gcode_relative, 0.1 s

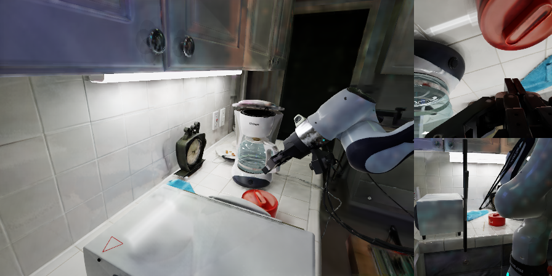R 464 -111 157, 58 -9 -81, 33 94 13, 0. Camera 394 537 492, 39 -85 -34, -90 -43 3

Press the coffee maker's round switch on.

G91 G1 X1.3 Y-3.5 Z0.0 A0.3 B0.9 C-4.1 S0.0
